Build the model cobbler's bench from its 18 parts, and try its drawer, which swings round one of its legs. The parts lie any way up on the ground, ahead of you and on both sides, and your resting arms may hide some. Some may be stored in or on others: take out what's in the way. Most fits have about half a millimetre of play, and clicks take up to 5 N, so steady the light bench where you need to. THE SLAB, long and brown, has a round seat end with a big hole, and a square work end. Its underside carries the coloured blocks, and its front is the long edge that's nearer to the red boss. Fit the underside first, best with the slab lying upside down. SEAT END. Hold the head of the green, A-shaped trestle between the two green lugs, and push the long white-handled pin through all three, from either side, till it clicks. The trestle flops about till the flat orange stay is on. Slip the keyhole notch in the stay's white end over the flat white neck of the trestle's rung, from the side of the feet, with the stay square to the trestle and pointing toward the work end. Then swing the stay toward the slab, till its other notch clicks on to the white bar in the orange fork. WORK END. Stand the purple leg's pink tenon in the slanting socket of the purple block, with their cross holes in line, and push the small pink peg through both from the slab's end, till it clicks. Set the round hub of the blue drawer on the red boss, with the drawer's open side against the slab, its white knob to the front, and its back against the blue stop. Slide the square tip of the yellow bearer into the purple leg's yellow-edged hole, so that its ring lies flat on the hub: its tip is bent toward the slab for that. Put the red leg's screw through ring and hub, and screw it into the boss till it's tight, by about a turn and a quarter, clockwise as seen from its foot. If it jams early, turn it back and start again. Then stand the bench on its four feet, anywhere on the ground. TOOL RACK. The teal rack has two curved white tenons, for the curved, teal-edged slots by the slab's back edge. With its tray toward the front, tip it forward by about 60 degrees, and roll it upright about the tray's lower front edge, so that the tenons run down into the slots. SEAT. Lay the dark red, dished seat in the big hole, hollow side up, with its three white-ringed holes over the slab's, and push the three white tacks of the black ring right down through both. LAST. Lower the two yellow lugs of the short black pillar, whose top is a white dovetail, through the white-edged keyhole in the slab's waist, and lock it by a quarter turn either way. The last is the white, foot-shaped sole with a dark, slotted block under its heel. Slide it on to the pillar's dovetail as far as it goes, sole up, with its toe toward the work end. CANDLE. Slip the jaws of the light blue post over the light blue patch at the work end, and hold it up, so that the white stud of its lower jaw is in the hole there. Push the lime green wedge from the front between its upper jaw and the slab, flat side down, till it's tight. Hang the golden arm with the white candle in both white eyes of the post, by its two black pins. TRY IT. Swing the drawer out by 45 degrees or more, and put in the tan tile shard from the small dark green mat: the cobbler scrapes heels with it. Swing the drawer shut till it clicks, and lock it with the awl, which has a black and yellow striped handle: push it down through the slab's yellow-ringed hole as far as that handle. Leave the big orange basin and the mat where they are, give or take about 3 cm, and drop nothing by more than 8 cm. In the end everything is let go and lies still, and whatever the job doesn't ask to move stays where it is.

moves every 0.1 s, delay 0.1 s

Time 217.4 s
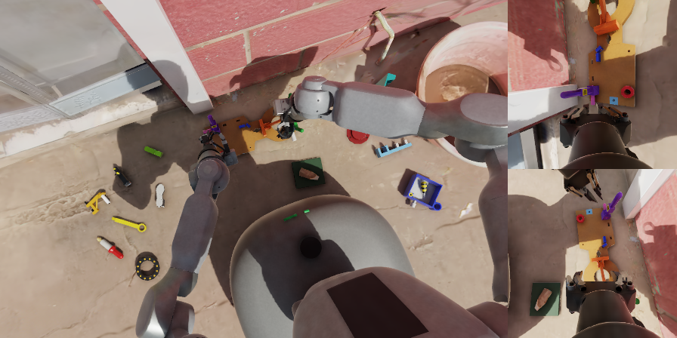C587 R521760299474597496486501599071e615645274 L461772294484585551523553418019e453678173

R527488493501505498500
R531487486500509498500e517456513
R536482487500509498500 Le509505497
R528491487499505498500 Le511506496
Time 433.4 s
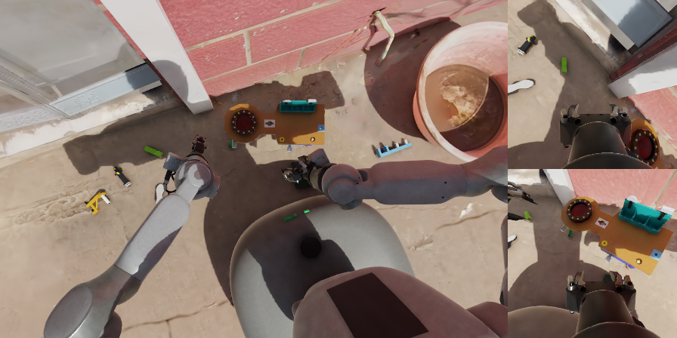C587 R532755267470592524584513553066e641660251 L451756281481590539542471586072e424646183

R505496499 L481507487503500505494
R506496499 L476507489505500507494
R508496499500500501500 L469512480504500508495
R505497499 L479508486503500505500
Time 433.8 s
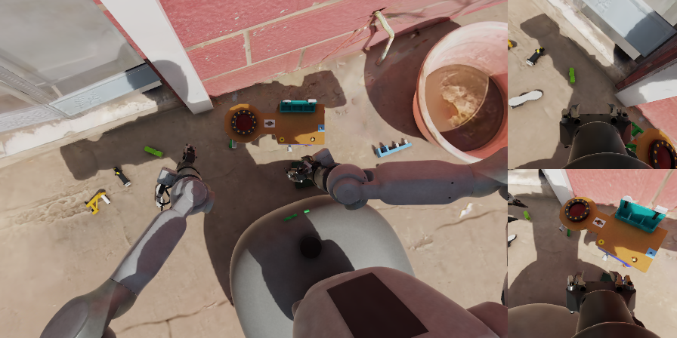C587 R535753267470592524584513553066e644659251 L441759276474585545545469584066e422645177

R506498499 L477507487502501506493
R507498499e507492502 L473507487503502508494
R509498499e509490502 L466511481503502509500
R506498499 L478509487502501506500
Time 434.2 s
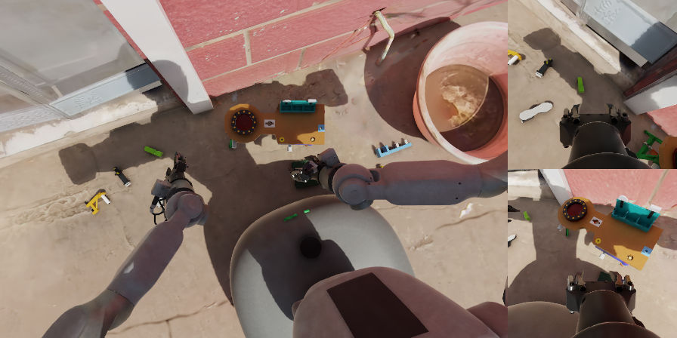C587 R538753267470592524584514553066e647656251 L429762270466579551551470581060e421644172

R506499499499499501500 L477508487501502506494
R507499499 L473508487502504508494
R511500500 L464511480501504510495
R506499499 L477508486501502507500
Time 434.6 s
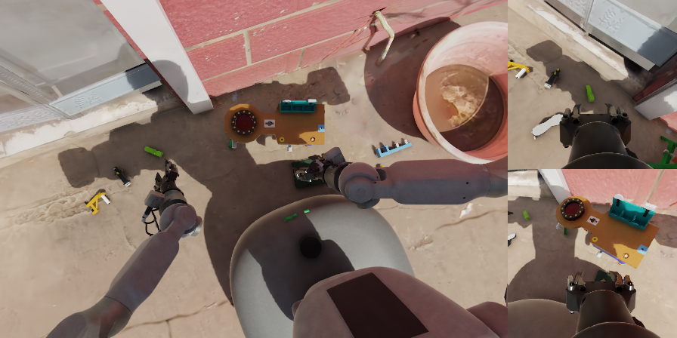C587 R541753268469592524583515553066e650654250 L419765265460574555557474578055e420643169

R506500498 L477507487500503507493
R507501498 L473508487500506508494
R509502498 L465511480499506510500
R506502498 L475508486499503507500
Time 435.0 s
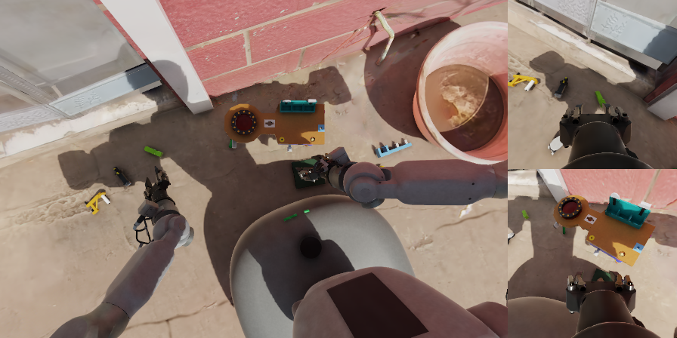C587 R544753268469592524583515553066e652652250 L411767261457569558564479574049e420643167

R506502498 L477508487499504507494
R507503498 L473507488499507509494e502504492
R509503499 L469510481497507509495e503504491
R506502498 L478506488499504506500
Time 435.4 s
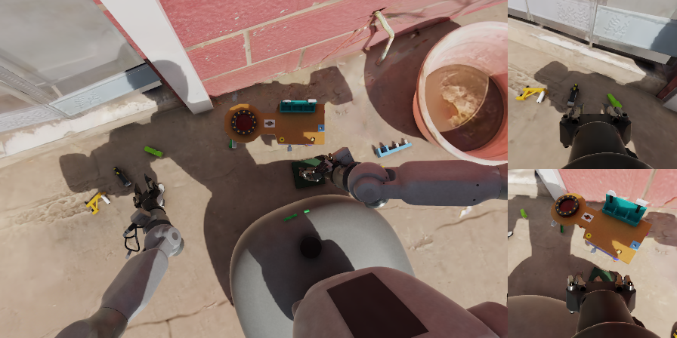C587 R547754268469592524583515553066e654651249 L401771255454565560572488568043e421644165

R505502499 L481503493499503505494
R504502498 L485504494499504504495
R504502498 L486505492498504504500
R504502498 L487505492498503504500
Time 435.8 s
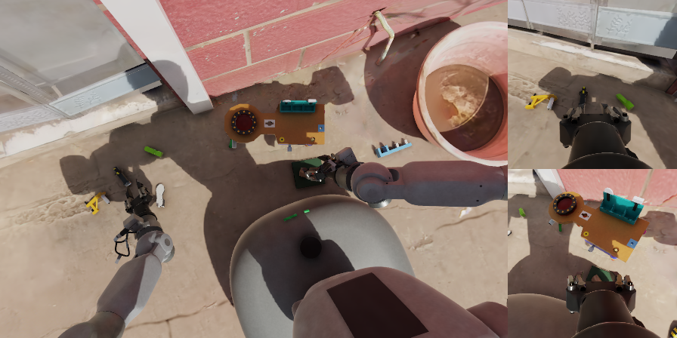C587 R549755267469592524583515553066e655650248 L393772252453563562576494564038e421644164

R503502499 L490504495499503503500
R502502499 L493504496499502502500
R502502499 L494503496499502502500
R503502499 L495503497499502502500e503504494
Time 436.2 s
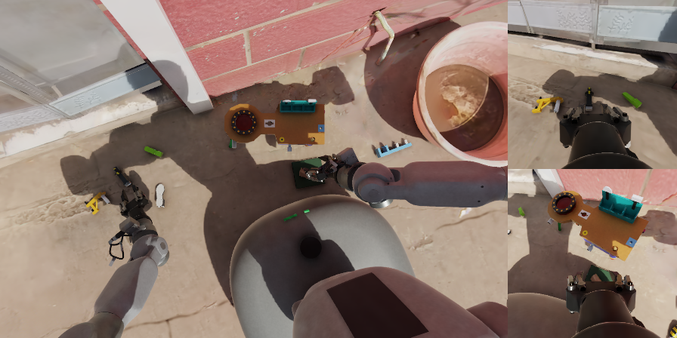C587 R549755267468592523583515553066e656650248 L389773250453562562579498562038e421645163

R503502499 L494503496499502502500e503505493
R502501499499499500500 L494502497
R501501499 L496501500
R502501501
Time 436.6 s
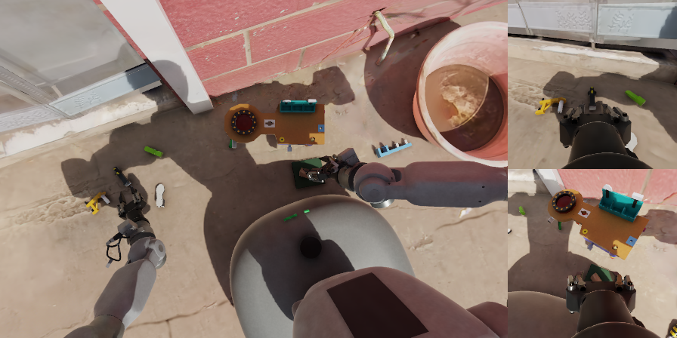C587 R550756267468592522583516554066e656649248 L387774248453562563580500560038e422646162

hold
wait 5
L493509510
L486518520
L486511517
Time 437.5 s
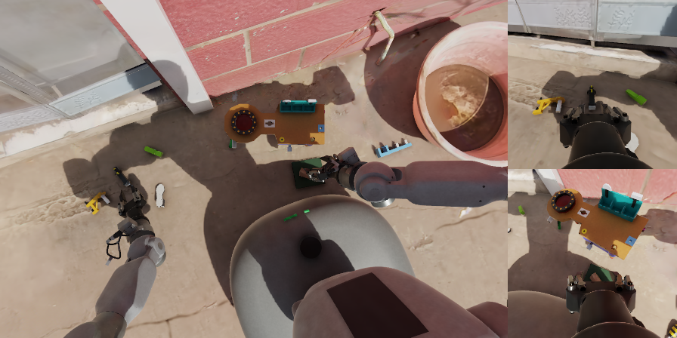C587 R550756267468592522583516554066e657649248 L387778251454563563580500560038e423648163

L483508513
L483513515
L486512517
L485508512
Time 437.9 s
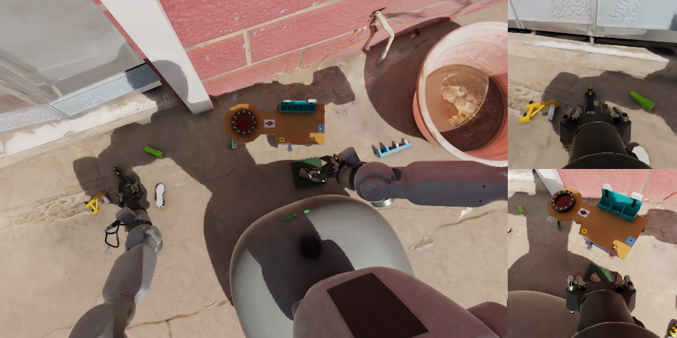C587 R550756267468592522583516554066e657649248 L383783258454562563580499560038e428655169

L487506507
L491504506
L494501503499500501462
L496499502499500500462
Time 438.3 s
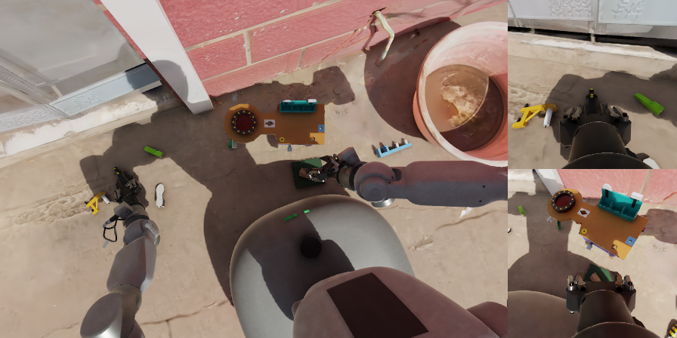C587 R550756267468592522583516554066e657649248 L379786260453562563580500560032e431659173

L499498502500500500474
L499498501500500501480
L498498501500500501480
L499498501500500500480
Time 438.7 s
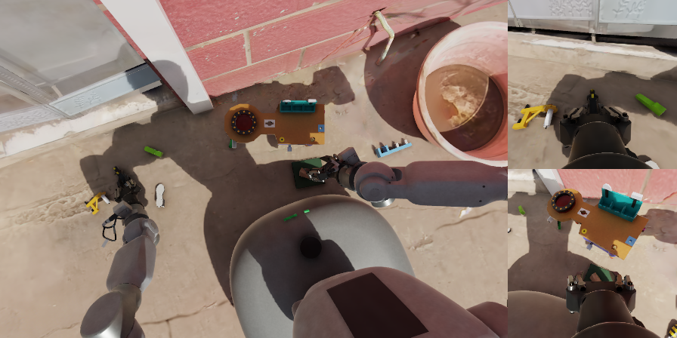C587 R550756267468592522583516554066e657649248 L379786260453563562580501560022e431659174

L500494501
L500490500
L500480501
L502473501
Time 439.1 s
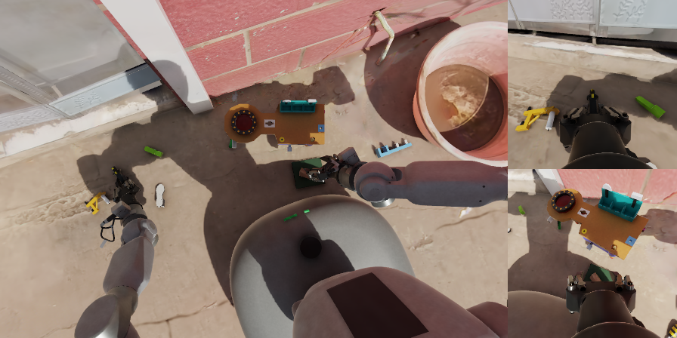C587 R550756267468592522583516554066e657649248 L378783260452563562580501561022e429656172

L503468502
L506470503
L506482503
L504495502
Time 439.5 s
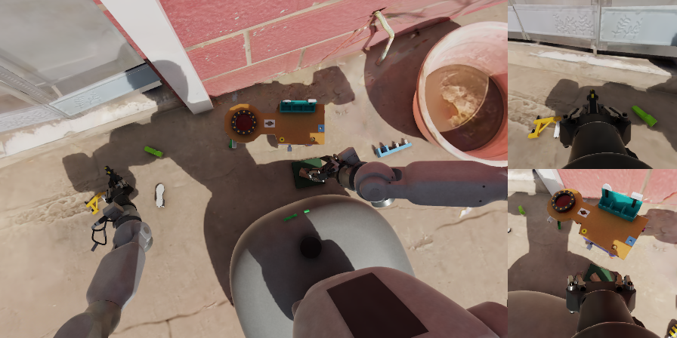C587 R550756267468592522583516554066e657649248 L377770261452562562580501561021e422647167

L503501501
hold
hold
L501511500
L501521500
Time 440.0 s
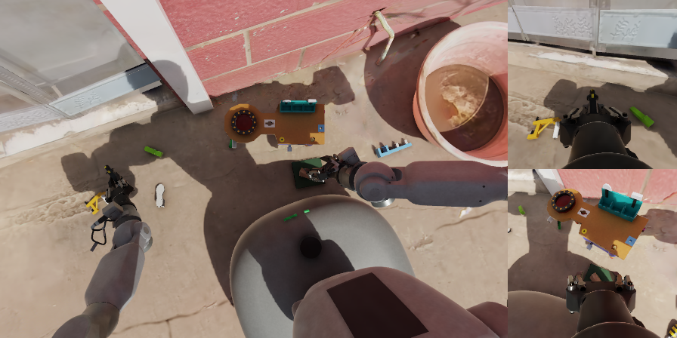C587 R550756267468592522583516554066e657649248 L378771261453563562580500560021e422647167

L500524498
L496519496
L495515497
L497509498
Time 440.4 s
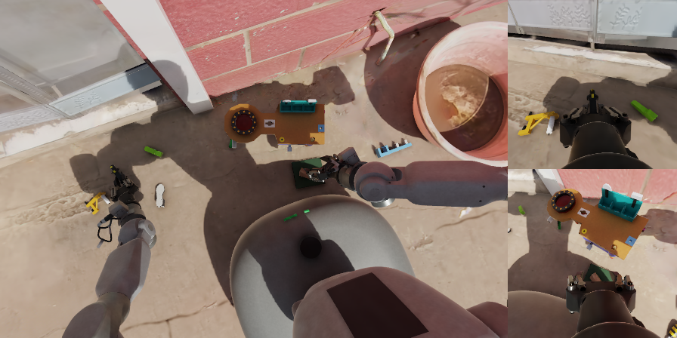C587 R550756267468592522583516554066e657649248 L379779261453563562580500560021e426653171

L497506498
L498506499
L499508499
L499508499
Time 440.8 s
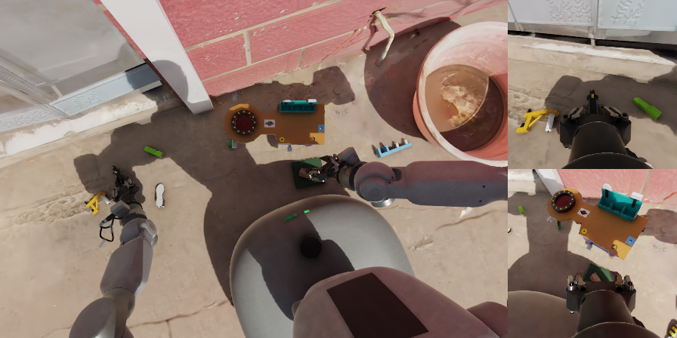C587 R550756267468592522583516554066e657649248 L379782261453563562580501560021e428656172

L497507499
L497507499
L498505499
L498502498501500500517
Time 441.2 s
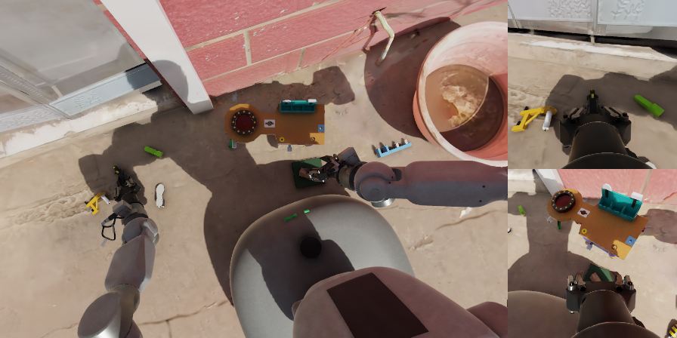C587 R550756267468592522583516554066e657649248 L379785261453563562580501560021e431658174

L498500499501500500517
L498500499500499500514
hold
hold
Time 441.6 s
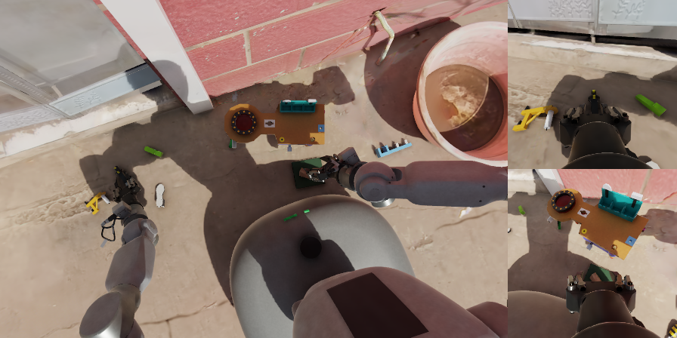C587 R550756267468592522583516554066e657649248 L378786261453562562580501560036e431658174

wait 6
L502499500498502497500
L503498501496504495500
L498495502498502497464
L499497501500501499464
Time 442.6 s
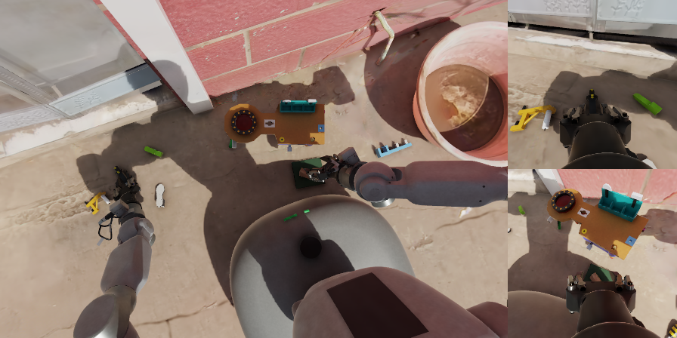C587 R550756267468592522583516554066e657649248 L379785261457566561581499558031e429657173

L502501500500501500475
L500500498500500500485
L499500498499500500485
L499501498499500500485
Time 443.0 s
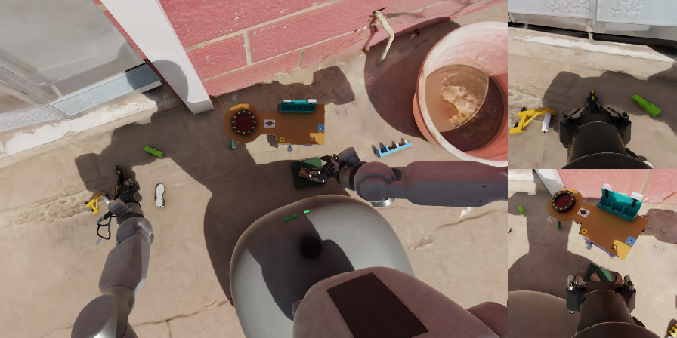C587 R550756267468592522583516554066e657649248 L380785262458567562582498558016e428656173

L499496498
L499491498
L500480501
L502471503
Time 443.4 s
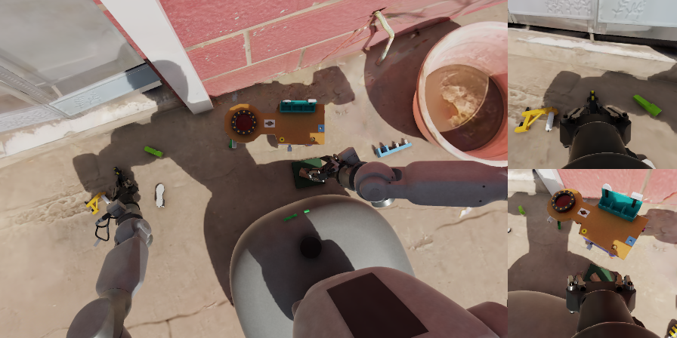C587 R550756267468592522583516554066e657649248 L379783260458567561581499558016e427653171

L503467503
L505468503
L505482504
L504493504
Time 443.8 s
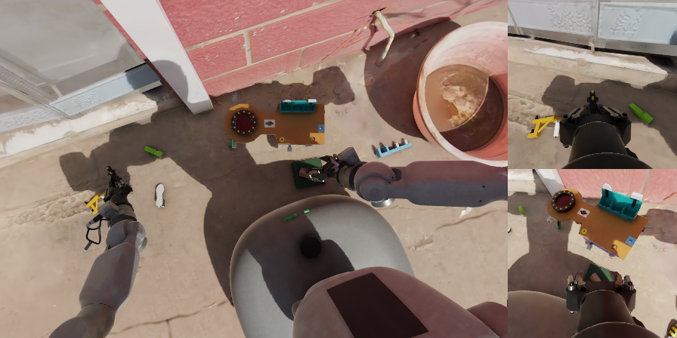C587 R550756267468592522583516554066e657649248 L378770261458567561581499558016e421644167

L503499502
L501499501
hold
hold
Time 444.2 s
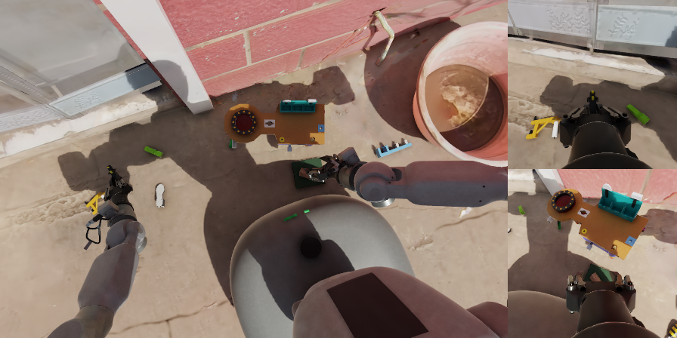C587 R550756267468592522583516554066e657649248 L379770261458567561582498558016e420643166

L510492504498505507490
L519486507496511513490
L529485510496513513490
L528484508496512513490
L527484508496512513490
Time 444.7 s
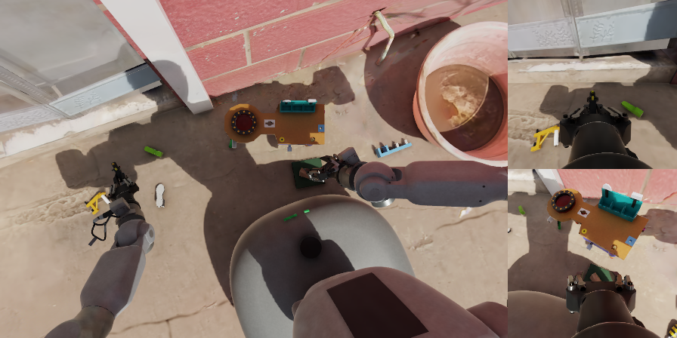C587 R550756267468592522583516554066e657649248 L386765263455562564588517545016e419641167

L527485509496512513490
L526486508497512513490
L526487508497512514490
L525487507497511515490
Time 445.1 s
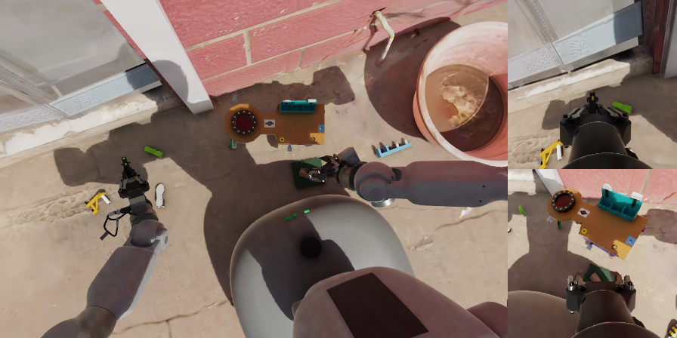C587 R550756267468592522583516554066e657649248 L395758266454556569588538528016e418639168

L527487508498511515490
L528488509498512514490
L527489508498512514490
L525488508499511515490
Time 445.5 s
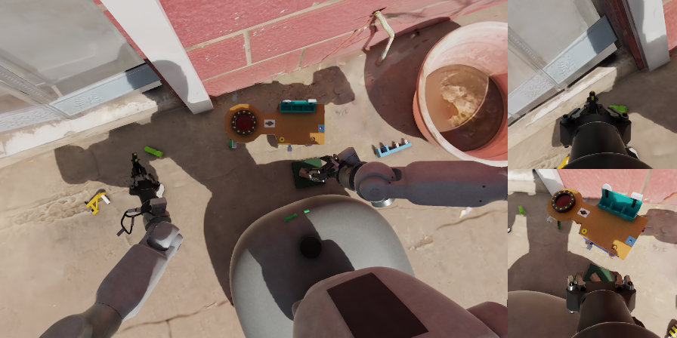C587 R550756267468592522583516554066e657649248 L405752269454548575581558512016e418639170

L526490507500511515490
L525491507500512515490
L524491507500512515490
L523491507501511515490
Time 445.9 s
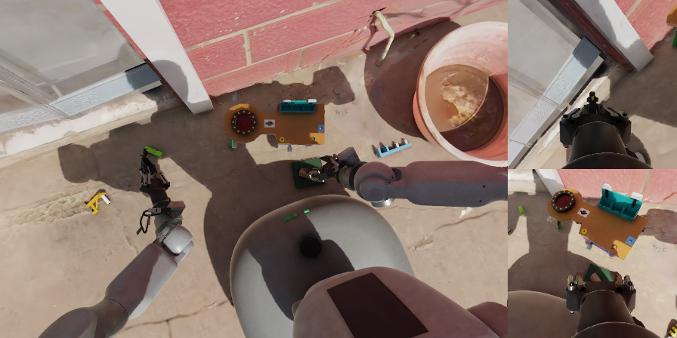C587 R550756267468592522583516554066e657649248 L414747272457537582566575500016e420641172

L524491507501511515490
L523492507501511516490
L521492507502511516490e505506513
L522493507503511515490
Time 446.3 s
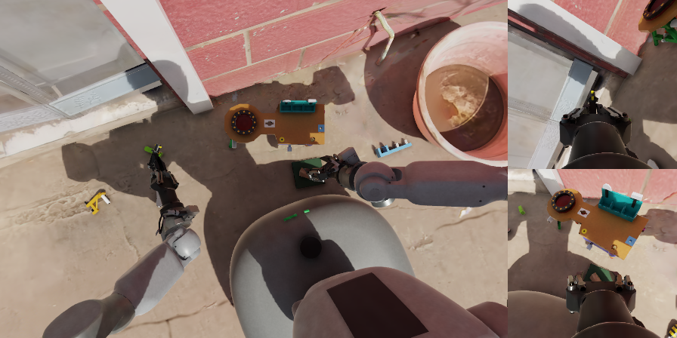C587 R550756267468592522583516554066e657649248 L424743275464526590546588493016e421644176

L521493507503511515490
L520494507503511516490
L520494507503511516490
L520494507503511515490
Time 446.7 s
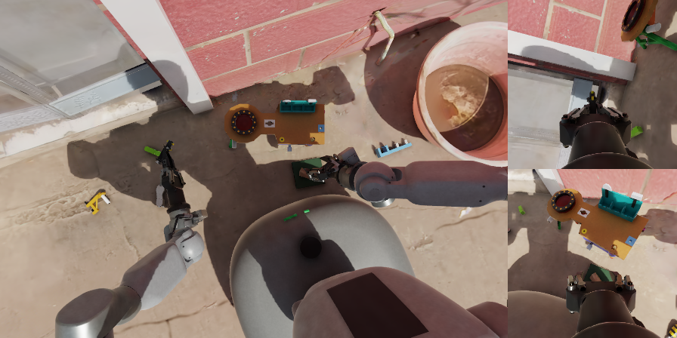C587 R550756267468592522583516554066e657649248 L433740278475515596524597491016e423646180

L520494507504512515490
L519494507504512515490
L519496507504511516490e505508501
L519495507505511515490e506509500
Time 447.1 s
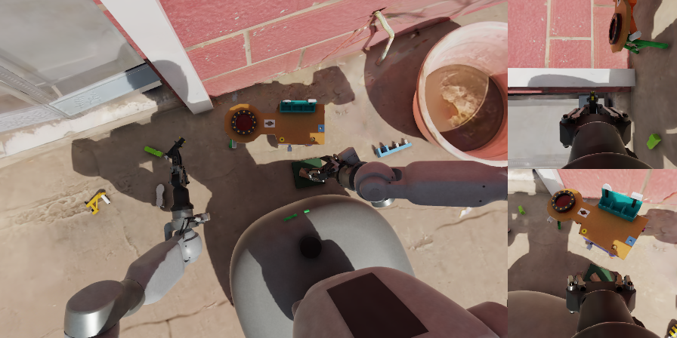C587 R550756267468592522583516554066e657649248 L442737281490505599500600495016e425649183

L518497506505511514490
L509498504503506509490
L508499504502506508490
L512497504503508509490
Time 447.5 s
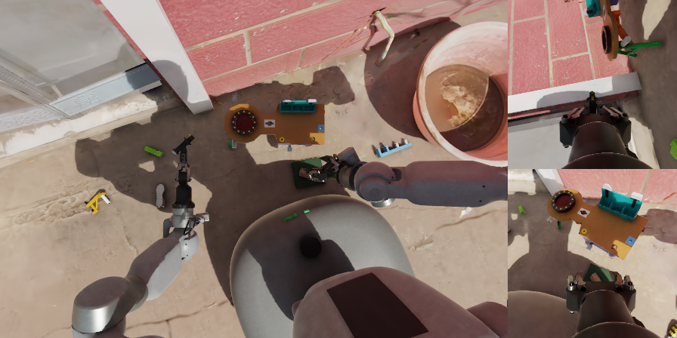C587 R550756267468592522583516554066e657649248 L449735283503499600484599502016e427651184

L511497505504507509490e503505498
L506499503502504505490e502506493
L503500502501502504490
L504499502502503505490
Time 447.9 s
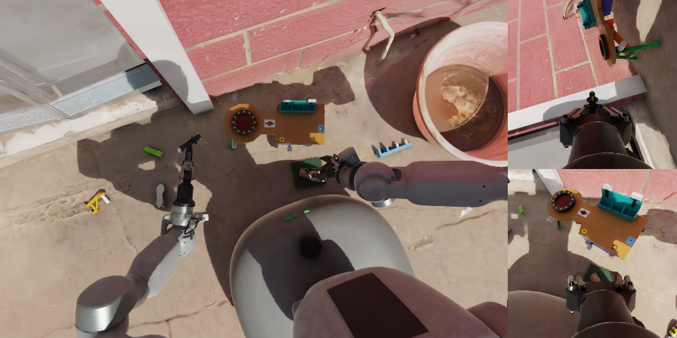C587 R550756267468592522583516554066e657649248 L453734284512496599474596507016e428652184

L506499503502504505490
L507499503502504505490
L506498503502504505490e502504497
L506500502502504504490e502504494
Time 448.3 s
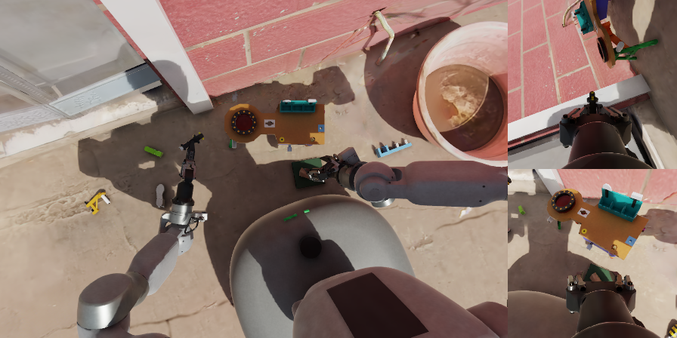C587 R550756267468592522583516554066e657649248 L457734285520494598467594513016e429653185

hold
L498501501
hold
hold
